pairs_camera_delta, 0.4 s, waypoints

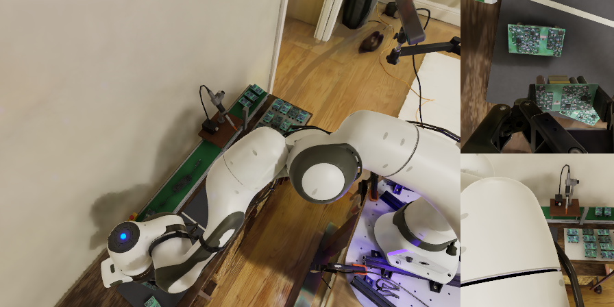R -252 398 839, -7 64 76, 93 31 -18, 61. Camera 993, 0 -51 -86

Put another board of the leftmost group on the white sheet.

position x=+122 y=-131 z=+58 rotation rx=-0.1 ry=+15.1 rz=+24.5 grip=-40
